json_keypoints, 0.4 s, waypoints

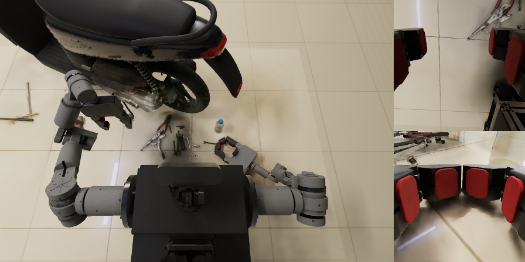R 420 -171 20, 62 72 -31, 75 -66 0, 1. L 416 417 341, -1 -1 -100, 2 -100 1, 106. Camera -28 -15 1425, 36 -1 -93, 0 -100 1
{"right": {"points": [345.4, -257.2, 56.7, 412.4, -164.2, 19.5, 428.4, -178.2, 19.5]}, "left": {"points": [416.6, 418.3, 460.9, 417.2, 353.7, 341.8, 414.9, 479.7, 340.1]}}

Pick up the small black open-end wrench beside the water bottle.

{"right": {"points": [347.1, -262.0, 56.4, 416.1, -170.9, 18.3, 430.9, -184.4, 18.2]}, "left": {"points": [416.6, 418.4, 460.8, 417.1, 353.8, 341.7, 414.8, 479.8, 340.0]}}
